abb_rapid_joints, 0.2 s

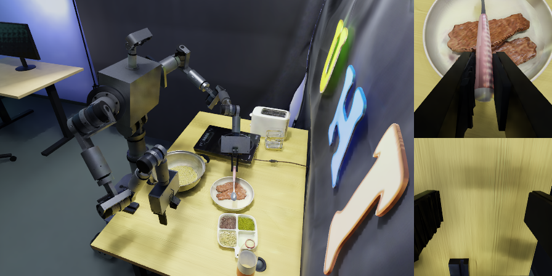R joints 134 -69 -53 -107 12 147 -8, 347 -459 147, 2 -1 -100, -1 -100 1, 72. L joints 8 92 -38 -49 -63 56 17, 513 -70 103, 16 -58 -80, -97 -22 -4, 13. Camera 705 -1009 939, -28 78 -56, 94 34 0
T_ROB_R: MoveAbsJ [134.4,-69.2,-53.0,-107.0,12.4,147.0,-8.0], vmax, fine, tool0;
T_ROB_R: g_MoveTo 72.0;
T_ROB_L: MoveAbsJ [7.8,92.4,-37.8,-49.3,-62.7,55.7,16.5], vmax, fine, tool0;
T_ROB_L: g_MoveTo 13.5;

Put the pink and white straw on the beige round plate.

T_ROB_L: MoveAbsJ [8.1,92.9,-37.8,-47.9,-63.3,55.2,18.0], vmax, fine, tool0;
T_ROB_L: g_MoveTo 0.0;
